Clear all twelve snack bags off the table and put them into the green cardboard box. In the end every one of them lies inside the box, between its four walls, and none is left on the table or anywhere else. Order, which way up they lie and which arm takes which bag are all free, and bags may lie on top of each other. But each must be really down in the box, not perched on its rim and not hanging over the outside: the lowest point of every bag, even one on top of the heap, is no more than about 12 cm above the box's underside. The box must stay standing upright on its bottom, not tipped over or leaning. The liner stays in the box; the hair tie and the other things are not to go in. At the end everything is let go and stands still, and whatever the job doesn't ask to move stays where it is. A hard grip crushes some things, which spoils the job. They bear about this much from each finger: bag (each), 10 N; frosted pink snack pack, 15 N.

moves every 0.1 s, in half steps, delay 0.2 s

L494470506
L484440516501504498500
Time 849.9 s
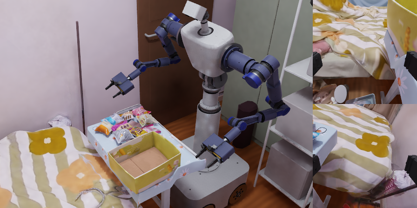C534 R419792722423537448438472573082e536776822 L555786550424537446444504583082e680768639

L452440547500514493500
L421450575498524489500
L407476589498528489500
L401498595499530487500
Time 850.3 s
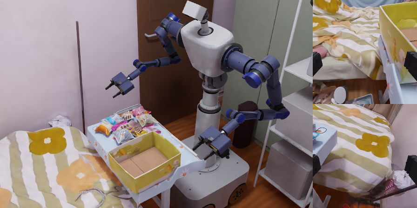C534 R419792722423537448438472573082e536776822 L546776558422541453452507587082e676772632

L402510593498532484500
L398510596497536483500
L401510595497536483500
L400508597498538482500
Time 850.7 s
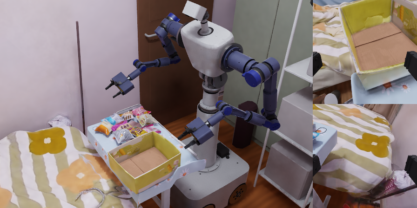C534 R419792722423537448438472573082e536776822 L525777578418550472475513596082e658781619

L402510593498540482500
L398508596498542482500
L398508596498540482500
L401508595498540482500
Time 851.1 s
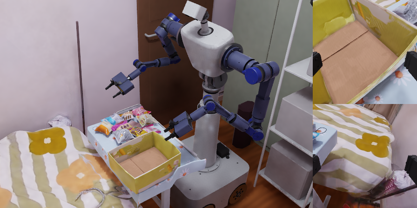C534 R419792722423537448438472573082e536776822 L504781599422562495507516598082e632786606

L400506597498540482500
L400506597498540482500
L402510596498540482500
L401508598499538483500
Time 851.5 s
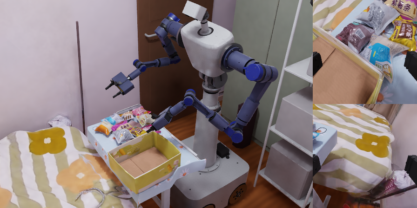C534 R419792722423537448438472573082e536776822 L481784621436574519542513590082e598779600

L404508594498536484500
L402506596497536483500
L401510598498532484500
L404518594498530484500
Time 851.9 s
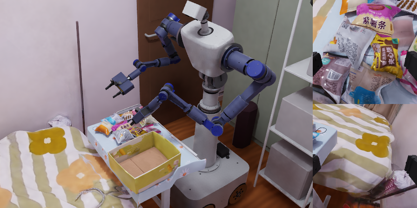C534 R419792722423537448438472573082e536776822 L460788641454582533566507575082e572765603

L412538588499528487500
L423558576499524490500
L453568548500514493500
L481564521498504496500e476460525
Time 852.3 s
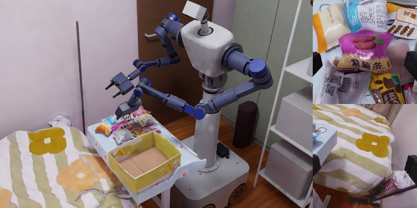C534 R419792722423537448438472573082e536776822 L444797657469586540579501561082e554749610

L493538510e490482508
L497508501
hold
hold
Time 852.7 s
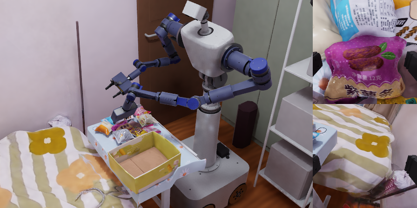C534 R419792722423537448438472573082e536776822 L441804660471587540580500560082e549741615

hold
L499510502
L501516503
L501518503
L500520500
L500520500
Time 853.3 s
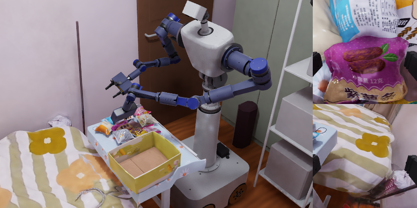C534 R419792722423537448438472573082e536776822 L441807660470587540580500560082e549741616

L501520503
L501518503500502500500e496492495
L500518500e496492495
L499518497
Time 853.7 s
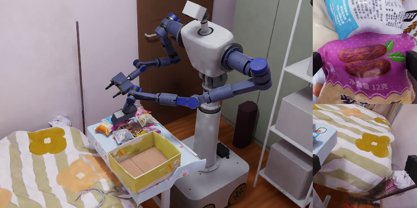C534 R419792722423537448438472573082e536776822 L442811662471586541581499559082e549740617

L500520500
L500520500
L501516503
L501506503
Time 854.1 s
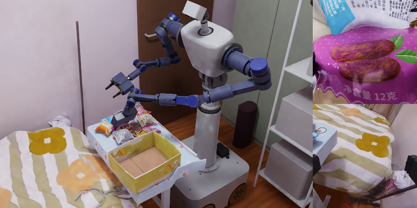C534 R419792722423537448438472573082e536776822 L441815660471587540581500559082e548739618

hold
hold
hold
L500500500500500500479
L500500500500500500479
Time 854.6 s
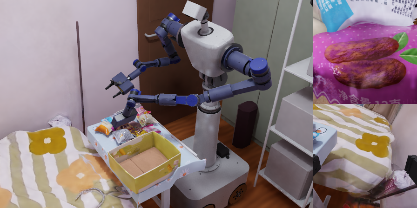C534 R419792722423537448438472573082e536776822 L441816660471587540581500559082e548739618

L500500500500500500489
L500498500
L500482500
L500468500
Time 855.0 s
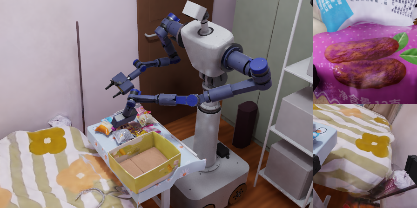C534 R419792722423537448438472573082e536776822 L441816660471587540581500559063e548739618

L502444494
L504424491
L511434473e503504437
L518446459e508508426
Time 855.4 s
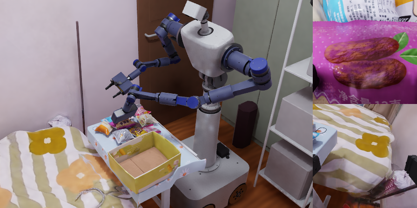C534 R419792722423537448438472573082e536776822 L442802660471586541581500558063e549740611

L512472472
L502496487
hold
hold
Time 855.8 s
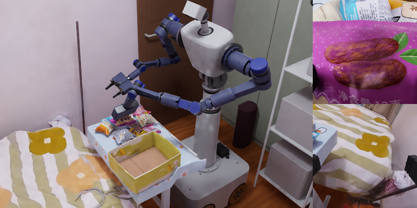C534 R419792722423537448438472573082e536776822 L444797654470586540581501559063e549741603

L503476488
L507452476
L513446437
L523452400
L529460385
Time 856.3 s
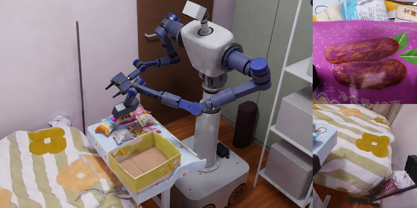C534 R419792722423537448438472573082e536776822 L447788646471586541581500558063e551741595

L529470377
L528472379
L528470379
L529470380
